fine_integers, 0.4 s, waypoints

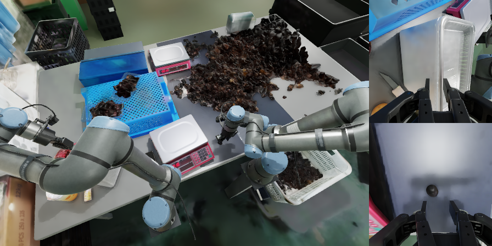R 245 -192 62, 0 0 -100, 0 -100 0, 41. L 414 589 250, -33 -53 -78, -41 -67 62, 25. Camera -90 207 1055, 47 -19 -86, -37 -93 0
24528,-19161,6158,-31376,-55,36,4136,41359,58881,25002,23914,-6846,-2391,2529

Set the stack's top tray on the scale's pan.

24523,-19188,6147,-31372,-55,32,4159,40758,57812,23705,23940,-6855,-2405,2305
